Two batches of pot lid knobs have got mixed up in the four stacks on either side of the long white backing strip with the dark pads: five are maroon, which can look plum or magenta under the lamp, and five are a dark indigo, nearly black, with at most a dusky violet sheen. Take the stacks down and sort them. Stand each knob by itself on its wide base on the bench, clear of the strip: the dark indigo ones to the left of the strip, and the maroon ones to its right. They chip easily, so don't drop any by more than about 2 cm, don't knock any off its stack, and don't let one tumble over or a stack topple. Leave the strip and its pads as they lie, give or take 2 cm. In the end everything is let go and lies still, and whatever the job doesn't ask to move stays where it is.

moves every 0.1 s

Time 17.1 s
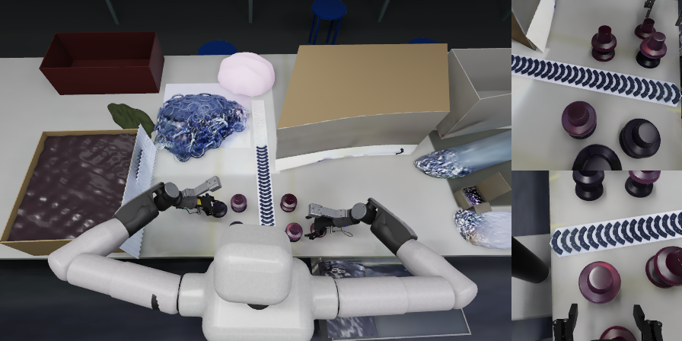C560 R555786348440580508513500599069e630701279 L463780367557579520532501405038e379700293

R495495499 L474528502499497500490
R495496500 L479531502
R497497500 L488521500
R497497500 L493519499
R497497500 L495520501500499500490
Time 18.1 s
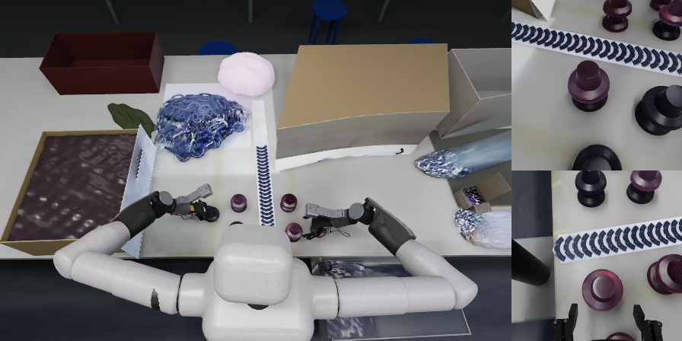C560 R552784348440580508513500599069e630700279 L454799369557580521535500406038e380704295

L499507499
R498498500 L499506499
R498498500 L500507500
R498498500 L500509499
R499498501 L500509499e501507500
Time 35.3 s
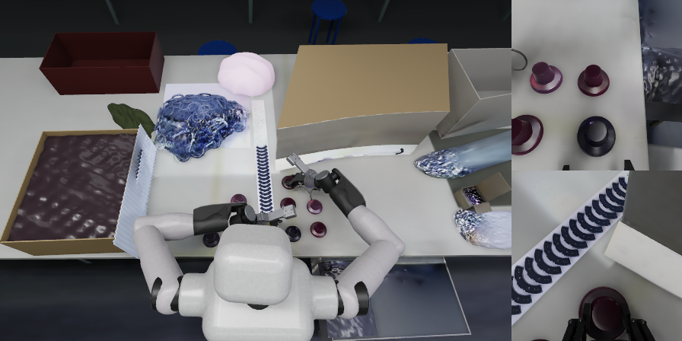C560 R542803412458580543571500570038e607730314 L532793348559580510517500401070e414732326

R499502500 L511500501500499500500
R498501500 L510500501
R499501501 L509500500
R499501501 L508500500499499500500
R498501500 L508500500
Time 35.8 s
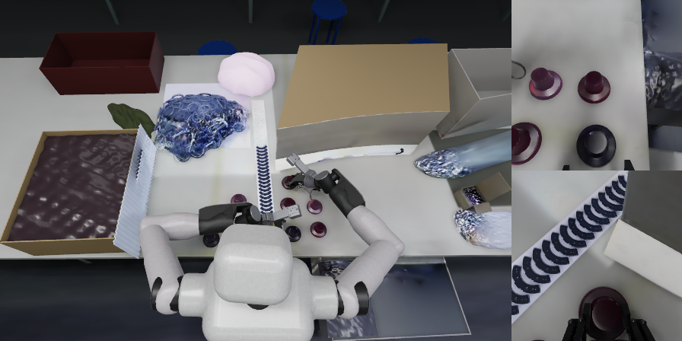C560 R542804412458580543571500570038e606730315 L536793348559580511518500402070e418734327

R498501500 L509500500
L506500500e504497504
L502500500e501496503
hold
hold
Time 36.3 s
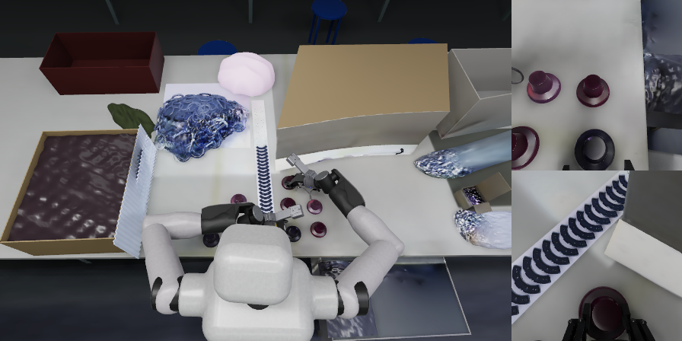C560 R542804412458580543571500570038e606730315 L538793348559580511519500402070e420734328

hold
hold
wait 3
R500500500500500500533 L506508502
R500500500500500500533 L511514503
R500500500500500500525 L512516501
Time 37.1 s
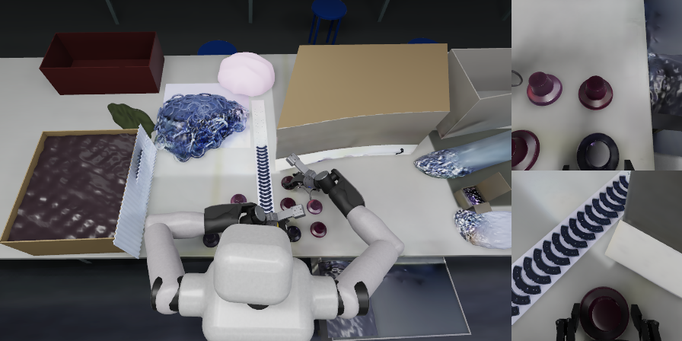C560 R542804412458580543571500570066e606730315 L540796349559580512519500402070e422735328

R500500500500500500507 L507510499
L506508499
L507508500
L507509499
L505508499
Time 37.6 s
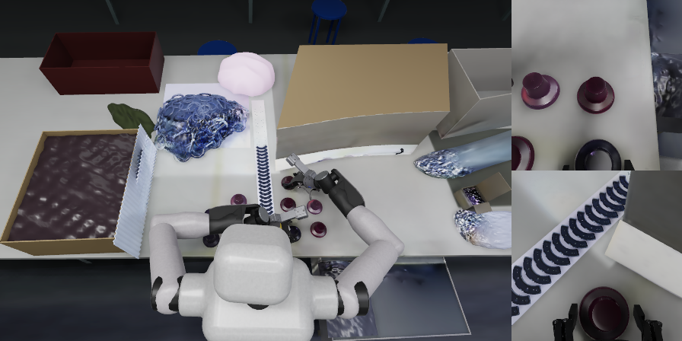C560 R542804412458580543571500570070e606730315 L543800350559580511519500402070e425737329

L505507499
L505507499
L506507498
L504506498
L502503498
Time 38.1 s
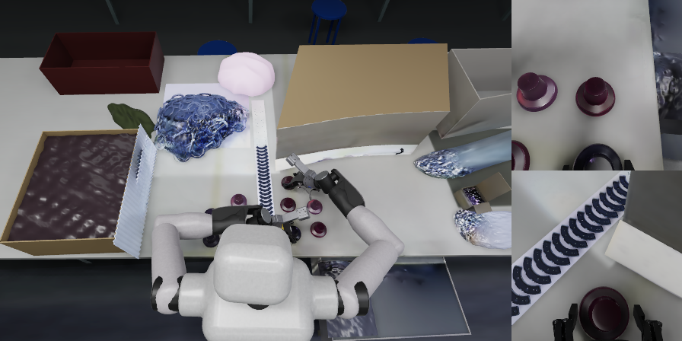C560 R542804412458580543571500570070e606730315 L545803350559580511519500402070e428738329

L501501499
L501500498
L501500498
hold
hold
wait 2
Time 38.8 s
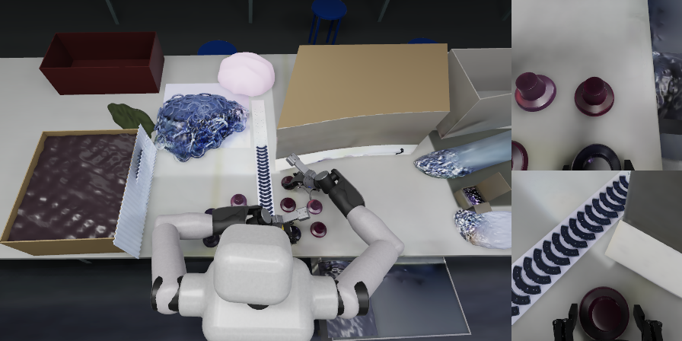C560 R542804412458580543571500570070e606730315 L545803350559580511519500402070e428738329

L500500500500499499460
L500500500500499499460
L500500500500500500465
L500500501500500500484
L500500501500500500485
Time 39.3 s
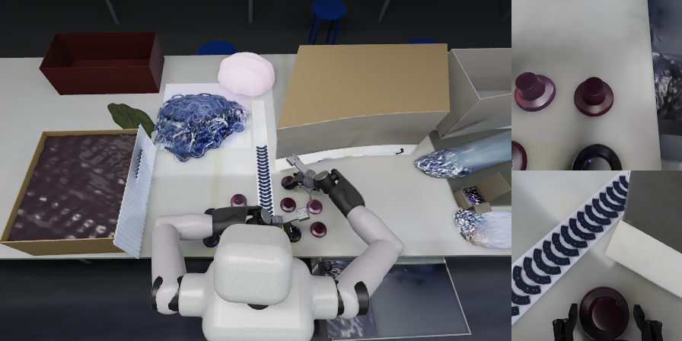C560 R542804412458580543571500570070e606730315 L546803349559580511519499402038e427738329

L500500501500500500485
L500500501500500500485
L499488501
L499477501
L496467504501499499490
L492465506501498499490
R498489498500498500500 L486466509501497500490
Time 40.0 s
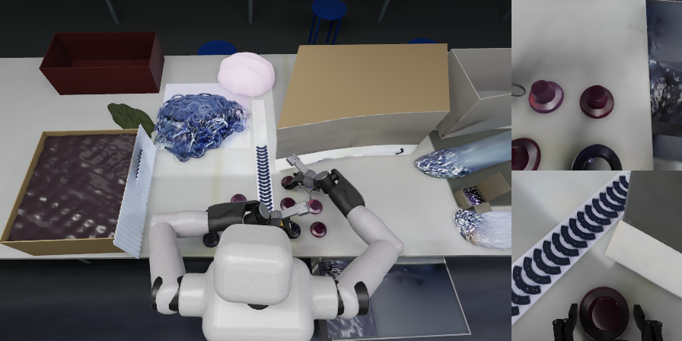C560 R541804412458580543571500571070e606730315 L543791351559580512521499402038e424735329

R496479497 L482468510501496500490
R491473495501497500500 L477474512501496499490
R486474492501496500500 L473478513501497499490e475477500
R482478489500496500500 L469484515500497500490e473473500
R481481488500497500500 L467486518501496501490
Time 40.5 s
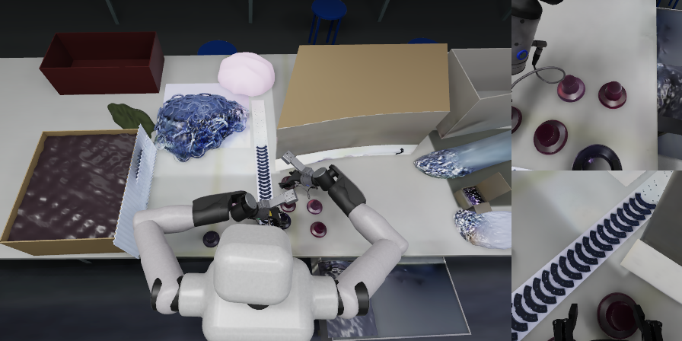C560 R535793407456580540566500575070e608727315 L530780357558580516527499404038e413727328

R480485487501497501500 L467491516501496501490
R479487486501497501500 L467492515501497500490
R480492485500497500500 L467494516500496500490
R479493485500497500500 L466494517500496500490e477480488
R478494485500497500500 L467494516501496500490e478480488
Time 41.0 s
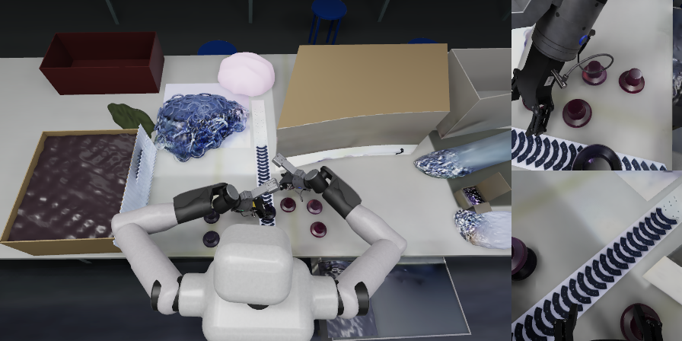C560 R525789401454580538563499578070e607728315 L514777365557580519533499406038e401719323

R478495485500497501500 L465496516501496501490
R479496485500497501500 L466496515500497500490
R481497486500497500500 L465496516500496500490
R480496486500497500500 L465496517500496501490
R481496486499497500500 L466496516500496501490
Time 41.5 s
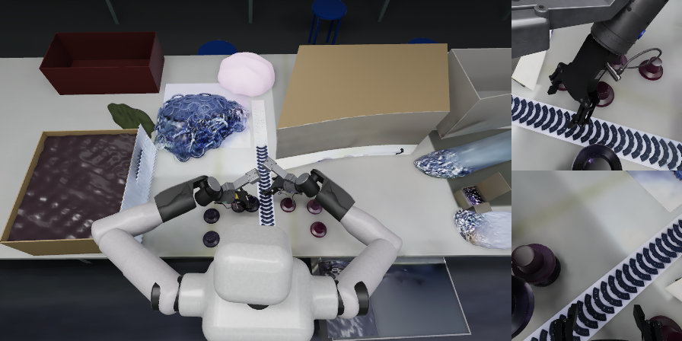C560 R515787395452580536559499581070e605730316 L498775374556580523538499408038e392712316

R481497486 L466496517501496500490
R482497488500498501500 L465496516501496500490
R482497487500497501500 L465497516500496500490
R484497488500497500500 L465496516500496500490
R484497488 L465496516500496501490
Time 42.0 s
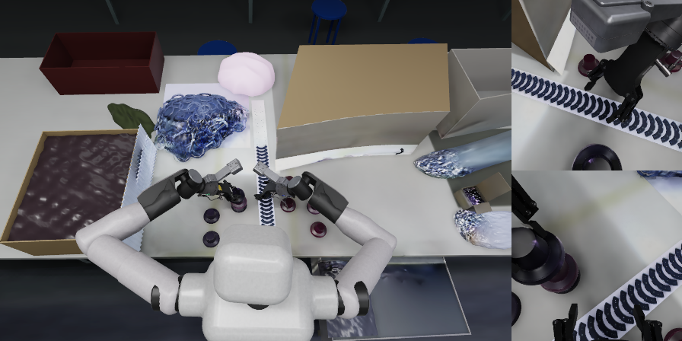C560 R507785389450580534556499583070e602732317 L481773382554580526544499410038e387708309

R485498488500498500500 L465496516500496501490
R485498489500497501500e497496506 L466499516500496500490
R486498490e497494507 L465501516500495500490
R488497492500498499500 L466506515500496500490
R487497491 L467510515501496500490
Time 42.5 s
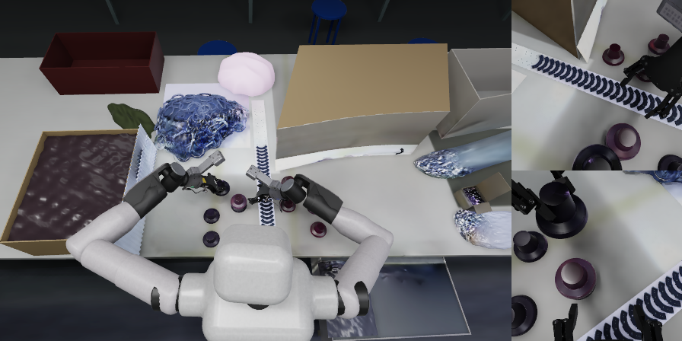C560 R500785385449580532553500585070e600732319 L465773391553579530550500413038e384706305

R487497491500498500500 L470518513500496500490e499507495
R488498491 L473524510499496500490e500510497
R489498492500498500500 L480530507499496500490
R489498491e498493506 L484533505499496500490
R491498492e499491507 L490536502499497500490
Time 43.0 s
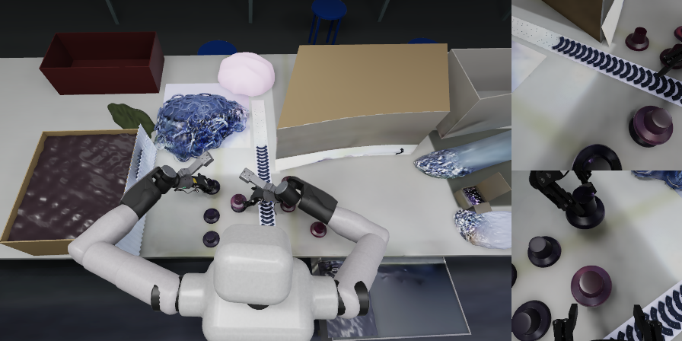C560 R494784381448580530551500586070e598732321 L454785396551579534556501417038e384709304

R494497496501498500500 L494534500
R495498497 L498526498499499500490
R495499497 L499520499
R495499497 L500518499
R496499496e500492505 L500517498
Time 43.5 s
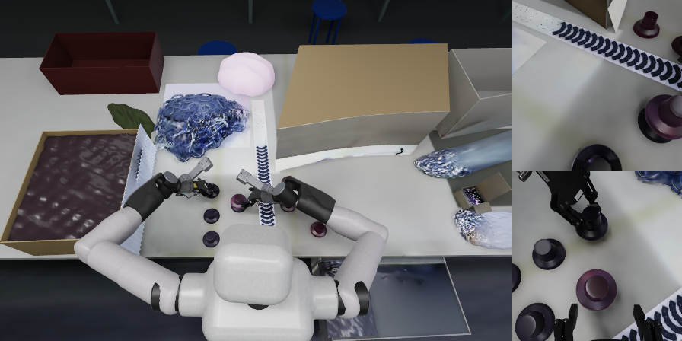C560 R491783379447580530550500587070e597731323 L452796397550579535557500418038e386713306

R497499496e501490506 L500514498
L500509498
R499499500 L500508498
R498499499500499500500 L500508499
R497499498 L501509498
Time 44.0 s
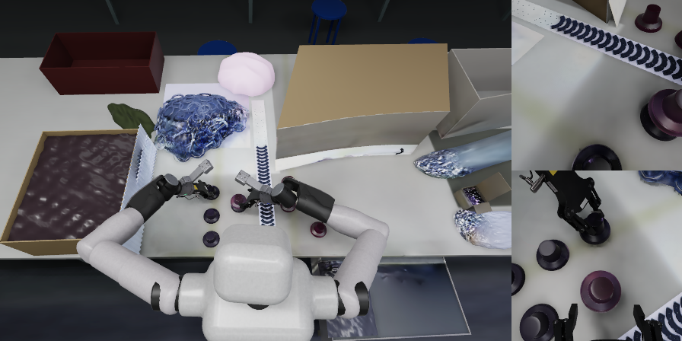C560 R490783379447580530549500587070e597728324 L452800397550579535557500418038e387714307

R497499498 L501509498
R498500499e500491505 L500509498
Re501490505 L500506499
R502499502 L500503499
R501499501 L501502499
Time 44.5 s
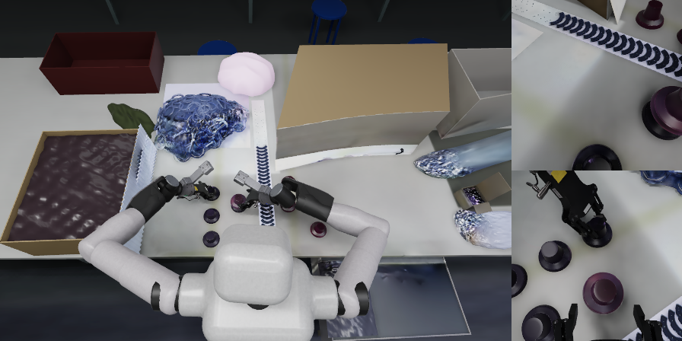C560 R489783378447580529549500587070e597726325 L452802397550579535557500418038e387715307

L501502499
L501502498
hold
hold
hold
R495508503 L500500499500500500534
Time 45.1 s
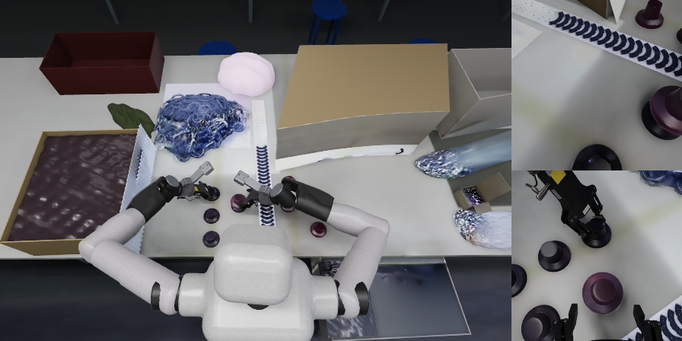C560 R489783379447580530549500587070e597726326 L453803396550579535557500418041e387715307

R490514505 L500500500500500500534
R488516504 L500500500500500500525
R493510501 L499500500500500500507
R495509501
R494509502
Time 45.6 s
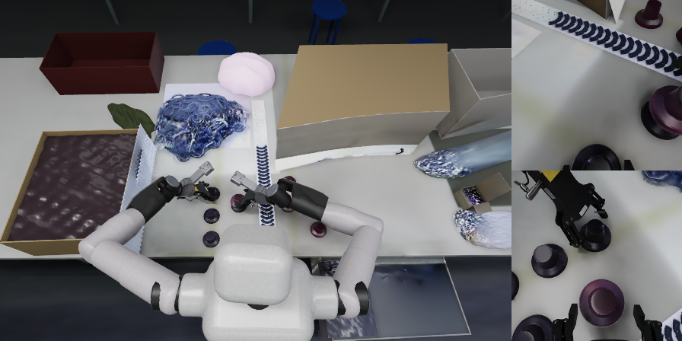C560 R486789381447580530549499587070e593728327 L453803396550579535557500418070e387715307

R494510501
R494508501
R495507501
R495507501
R495507501
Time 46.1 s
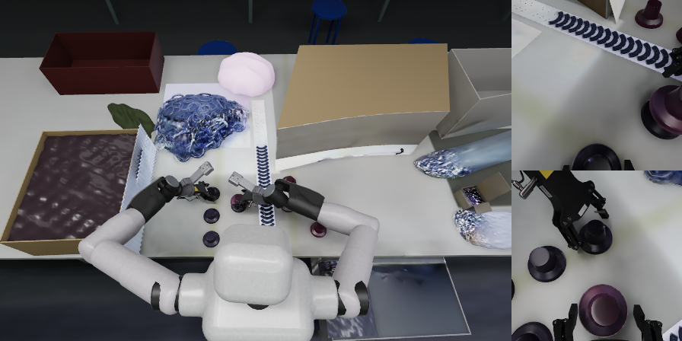C560 R483792382447580530549499587070e591729328 L452803396550579535557500418070e387715307

R496506501
R498504500
R499502500
hold
hold
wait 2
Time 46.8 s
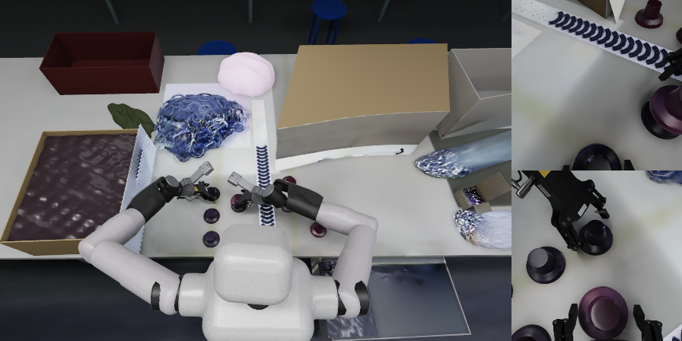C560 R483793382447580530549500587070e590730328 L452803396550579535557500418070e387715307

R499501499500499500460
R500501499500500500460
R500500500500500500465
R500500500500500500484
R500500500500500500484
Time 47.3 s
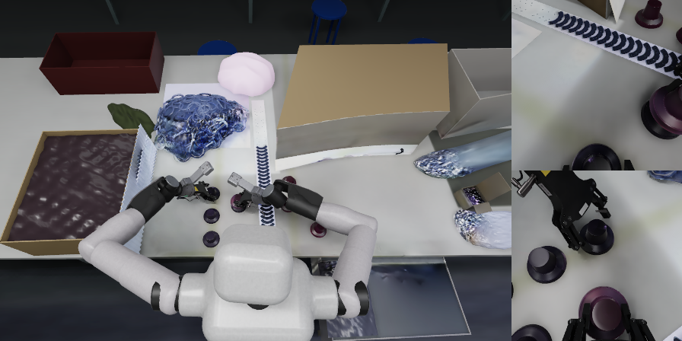C560 R482793382447580529548500587038e590730328 L452803396550579535557500418070e387715307

R500499500500500500484
R504492498 L499489499
R508484496 L497479497
R519485493501498500490 L495471498
R529491489501496500490 L493470497
R535499487500496500490 L493474497
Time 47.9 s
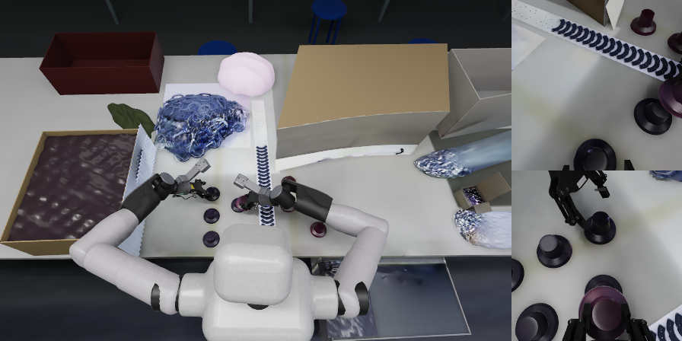C560 R490789377446580527545500589038e598726325 L450793394550580534557500418070e384711303

R535501486500496500490 L494478497
R535503485500496499490 L495483498
R534504485500496499490 L496485499
R534505485500496500490 L499491500
R534505485500496500490 L500495501
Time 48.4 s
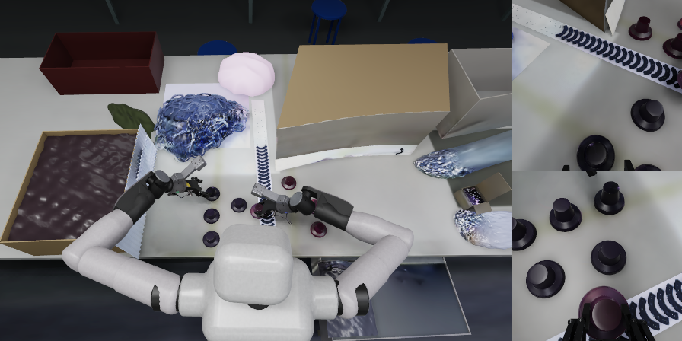C560 R507791369444580522537500593038e612720315 L447787393550580534557500418070e382708300

R535506485500496499490 L501498501
R534505485501496500490 L501498501
R534505485500496500490e521491472 L501498501
R535507484499496499490e519491472 L501498501
R534507484500496500490
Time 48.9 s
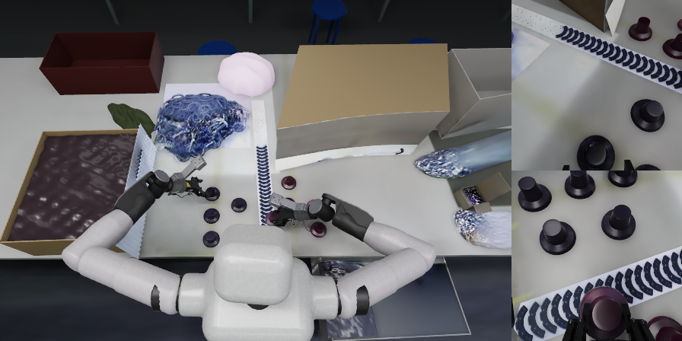C560 R523793360442580518529499596038e622714302 L447787393550579534557500418070e382708300

R534507484500496500490
R534509483499497499490
R532509484499497499490
R520506489
R518507492500498500490
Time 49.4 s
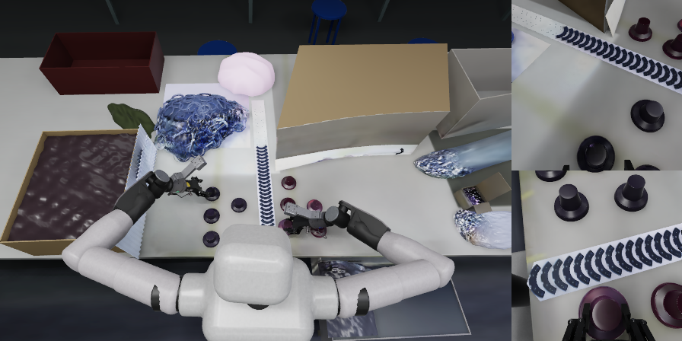C560 R536796353441580515523499597038e627709292 L448787393550579534557500418070e382708300

R518508491
R519509492499499499490
R514508493
R511508495
R509508495
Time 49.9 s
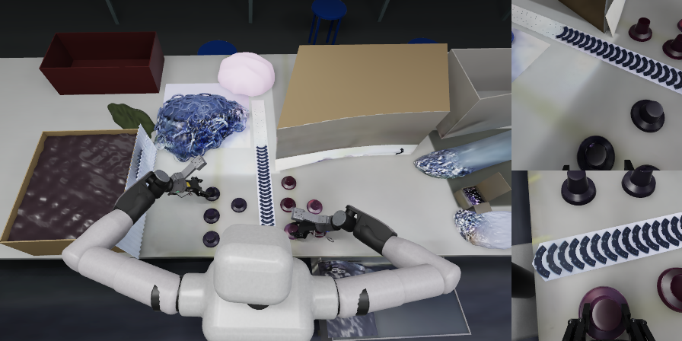C560 R542800350441580513521499598038e628707288 L448787393550579534557500418070e382708300

R508507496
R505504498
R504506498
R502507499
R502509499
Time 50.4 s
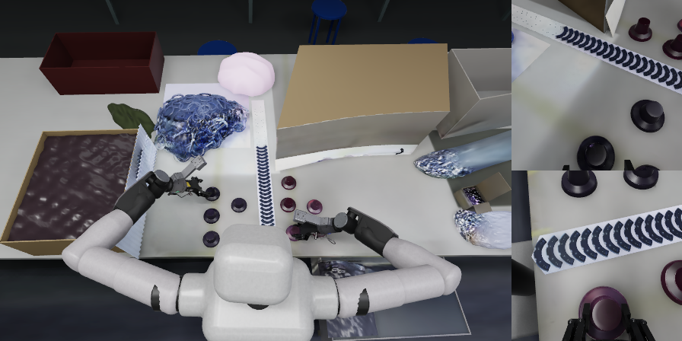C560 R544803349441580513521500598038e628707288 L448787393550579534557500418070e382708300

R501507499
R501504499
hold
hold
hold
R500501500500499500533
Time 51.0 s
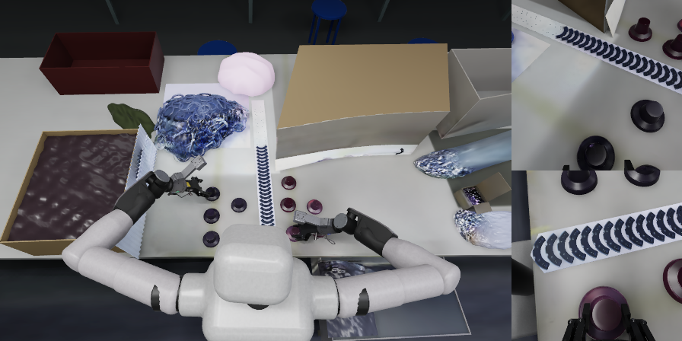C560 R544804349441580513521500598042e628708288 L448787393550579534557500418070e382708300

R500500500500499500533
R500499499500500500525
R500499499500500500506
R502489499
R505479499
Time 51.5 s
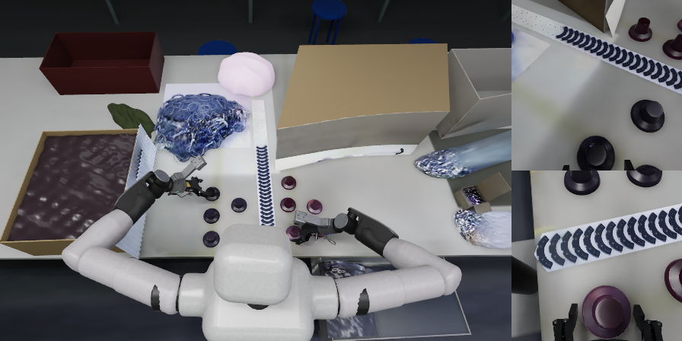C560 R545802348441580512520500598069e628707287 L448787393550579534557500418070e382708300

R508473501
R509472501
R509475501
R508478501
R507484501
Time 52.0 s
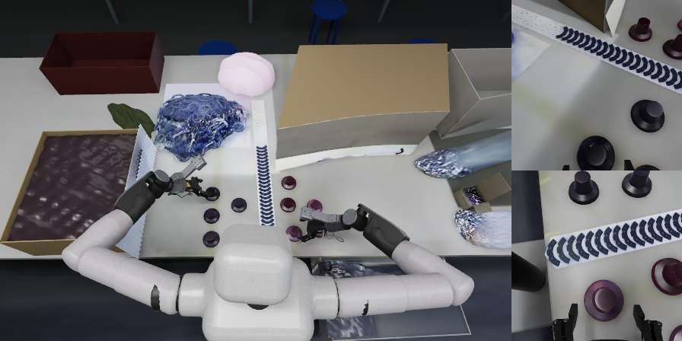C560 R549790347441580512521500598069e630701281 L448787393550579534557500418070e382708300

R505487501
R503492500
R501496501
hold
hold
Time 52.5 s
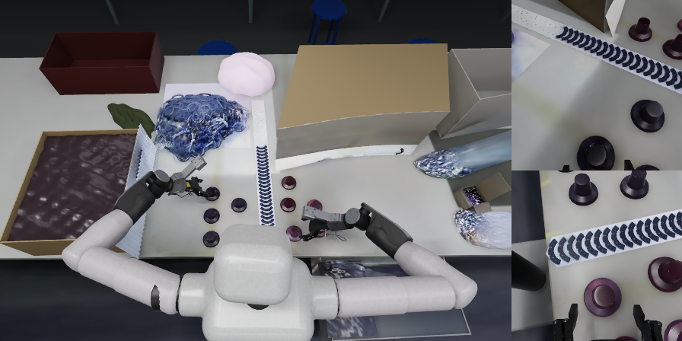C560 R550788347441580513521500598069e630700279 L448787393550579534557500418070e382708300

hold
hold
hold
hold
hold
